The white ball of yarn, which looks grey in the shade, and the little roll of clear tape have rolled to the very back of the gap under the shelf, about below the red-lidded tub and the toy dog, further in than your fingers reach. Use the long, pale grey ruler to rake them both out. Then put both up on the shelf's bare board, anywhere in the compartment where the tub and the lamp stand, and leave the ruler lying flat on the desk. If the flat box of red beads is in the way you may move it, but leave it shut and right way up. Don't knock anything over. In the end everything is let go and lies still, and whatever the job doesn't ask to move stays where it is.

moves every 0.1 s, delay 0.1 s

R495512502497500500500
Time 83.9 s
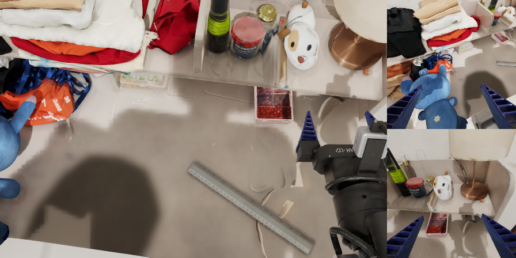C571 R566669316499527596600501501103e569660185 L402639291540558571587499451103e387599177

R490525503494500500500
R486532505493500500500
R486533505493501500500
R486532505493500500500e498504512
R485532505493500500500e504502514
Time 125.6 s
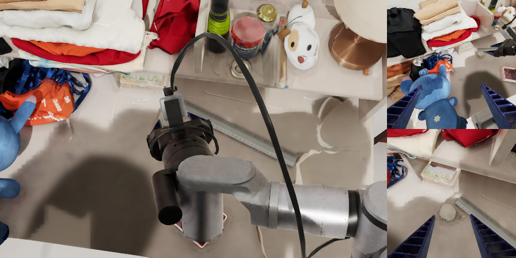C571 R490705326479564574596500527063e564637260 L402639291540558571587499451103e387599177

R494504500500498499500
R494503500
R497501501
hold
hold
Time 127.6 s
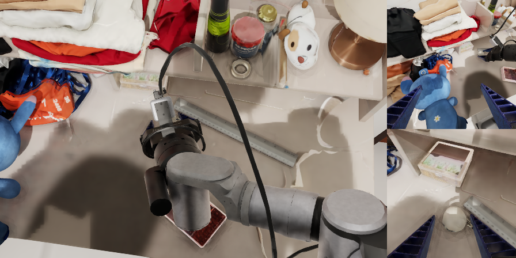C571 R485719332478564573595499530050e553642257 L402639291540558571587499451103e387599177

R502502499500500501479
R502501500500501500494
R502502499499501500494
R501501499499500500494
R502488500500500500504
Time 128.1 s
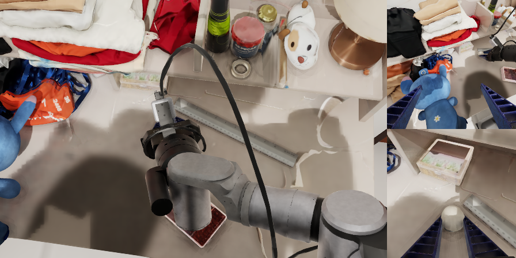C571 R486720331477564573595500530035e555641258 L402639291540558571587499451103e387599177

R503477500
R508464501501502501500
R514457499502503501500
R520456499503504501500
R523458498503505501500
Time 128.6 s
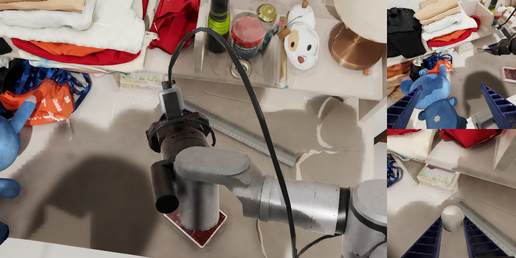C571 R492703331481563576597499526035e563636260 L402639291540558571587499451103e387599177

R526459498503506501500e525494497
R524459497503506502500e524495496
R520468497502505502500
R516474498501504501500
R508485499
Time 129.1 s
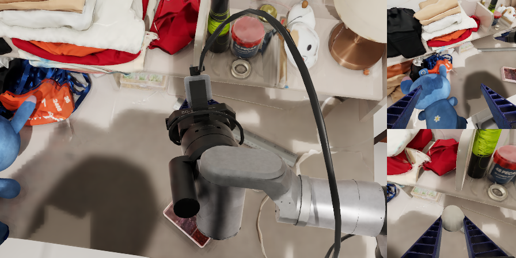C571 R504685330487559580599499516035e573632260 L402639291540558571587499451103e387599177

R502494500
hold
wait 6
R513500499502501500500
R525500498503503500500
R533503496503504500500
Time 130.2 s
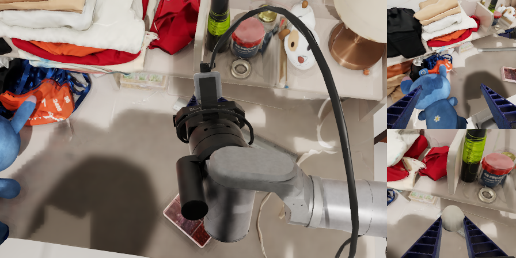C571 R510683330490557582599499513035e578631258 L402639291540558571587499451103e387599177

R534501495503504500500
R533502495502503500500
R531501495503503500500
R533501495503504500500e521505479
R532502495503504500500e520505478
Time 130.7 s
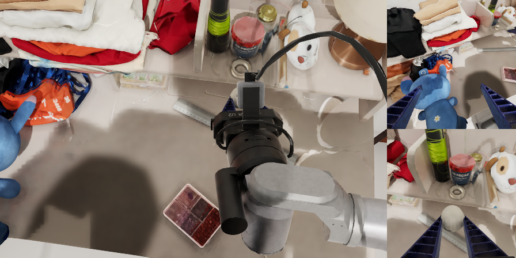C571 R528683328496552585600499506035e590630250 L402639291540558571587499451103e387599177

R533501496503504500500
R534501496503504500500
R532500496503503500500
R532501496503503500500
R534500496504504500500e517499477
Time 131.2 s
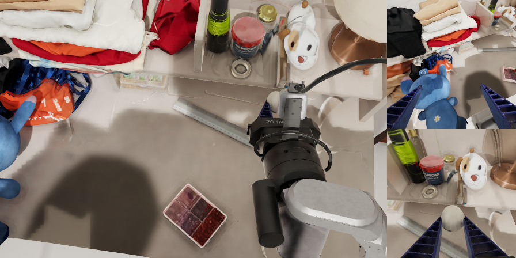C571 R546683327502546589600499498035e600629240 L402639291540558571587499451103e387599177

R533501496503504500500e515500477
R532502496503504500500
R534500497504504500500
R533501496503504500500
R533502503503504500500
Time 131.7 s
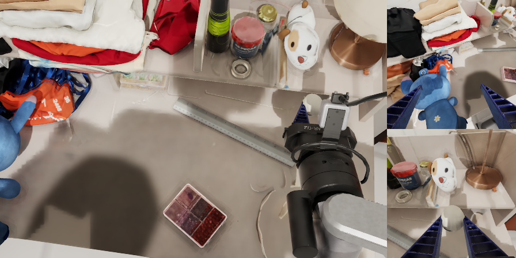C571 R563682325509540591600499490035e607627231 L402639291540558571587499451103e387599177

R532502511503504500500
R530502512502504499500
R518502520
R509503526
R504501526e493506508
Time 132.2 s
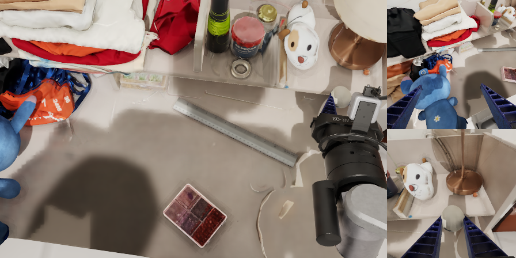C571 R575684333513538592599500486035e609625230 L402639291540558571587499451103e387599177

R504501520e495506505
R503504515
R502504512
R499503511
R499503508
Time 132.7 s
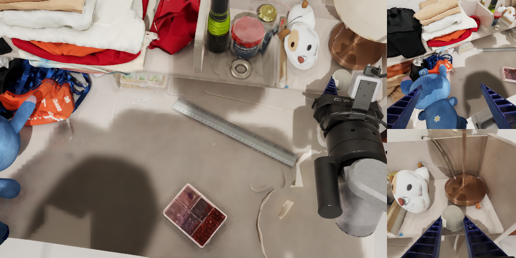C571 R576685340514538592599500485035e606627233 L402639291540558571587499451103e387599177

R499504506
R499506504
R499507503
R499508503
R499507501
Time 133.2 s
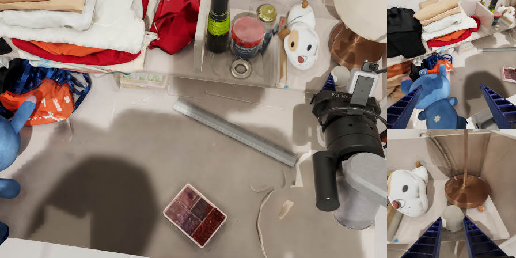C571 R577687343514537592599500485035e605629234 L402639291540558571587499451103e387599177

R499504500
R498502499
R498502499
R498502499
R498502499
R499501500
hold
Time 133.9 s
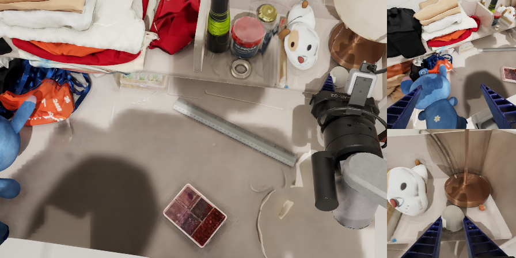C571 R576688343513538592599500486035e604629234 L402639291540558571587499451103e387599177

hold
hold
R499500500500499500519
R500500500500499500519
R501500500500500500512
hold
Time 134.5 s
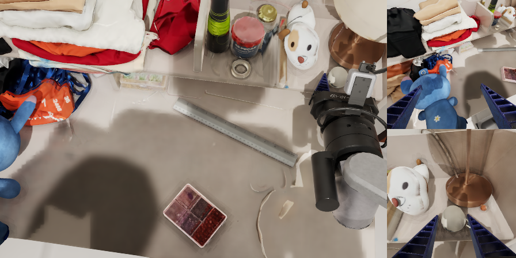C571 R576688343513538592599500487053e605629234 L402639291540558571587499451103e387599177

hold
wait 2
R499492492
R498483484
R495484475
R494489468
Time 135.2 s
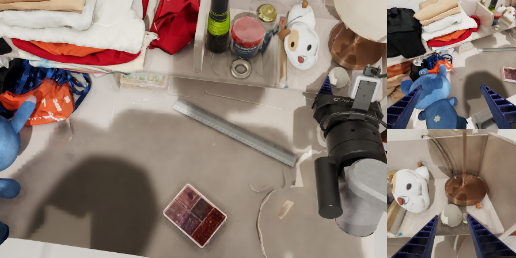C571 R576683337513537592599499486053e608626231 L402639291540558571587499451103e387599177

R494494470
R494484468
R493473463
R493469471e511487483
R494471481e508489488
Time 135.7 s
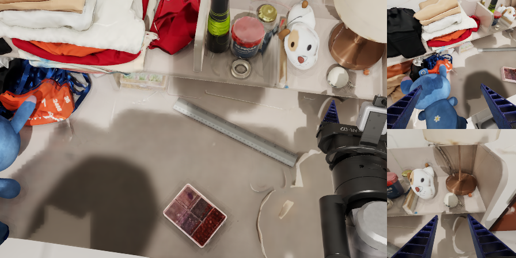C571 R573674320513538592599499486053e613621223 L402639291540558571587499451103e387599177

R497482492
R498494498
hold
hold
hold
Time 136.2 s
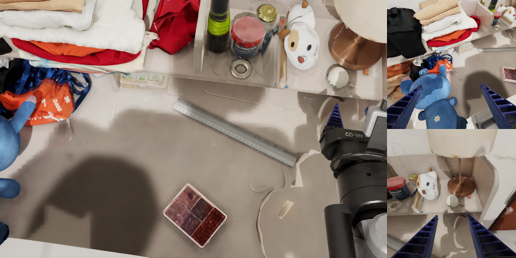C571 R573670318513538592599500486053e614619221 L402639291540558571587499451103e387599177

hold
hold
hold
hold
hold
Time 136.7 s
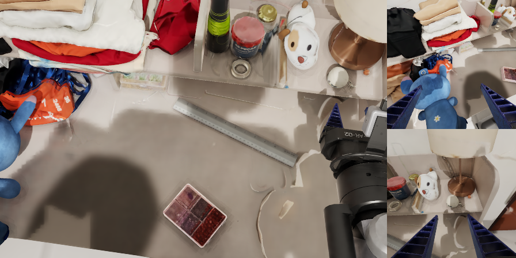C571 R573669318513538592599500486053e614619221 L402639291540558571587499451103e387599177

hold
hold
hold
hold
hold
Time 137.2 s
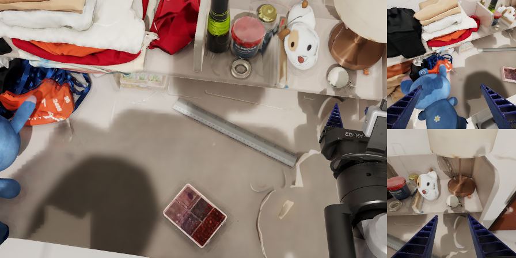C571 R573669318513538592599500486053e614619221 L402639291540558571587499451103e387599177

done
